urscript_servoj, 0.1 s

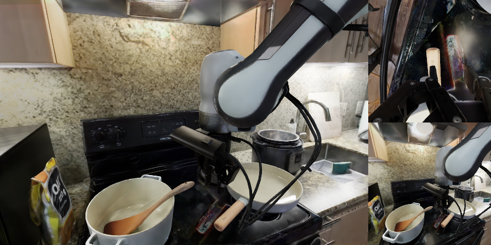R joints 21 -16 6 -156 -1 143 105, 363 171 166, 3 -2 -100, 97 23 3, 42. Camera 11 438 464, 86 -44 -26, -46 -89 -3
servoj([0.3592, -0.2769, 0.0973, -2.7196, -0.0203, 2.4916, 1.8326])
rq_move(134)

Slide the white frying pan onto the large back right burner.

servoj([0.3375, -0.3322, 0.0153, -2.7734, -0.0060, 2.4928, 1.6682])
rq_move(133)
